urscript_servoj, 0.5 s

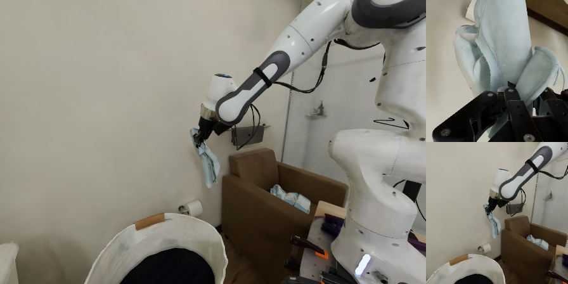R joints 82 1 -75 -131 -19 158 12, 624 66 270, 47 -9 -88, -17 97 -19, 18. Camera 111 537 446, 65 -73 -22, -74 -67 1
servoj([1.4253, 0.0120, -1.3092, -2.2850, -0.3317, 2.7661, 0.2047])
rq_move(204)

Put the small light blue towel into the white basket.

servoj([1.7355, -0.0383, -1.2909, -2.2022, -0.1426, 2.3844, 0.0939])
rq_move(255)
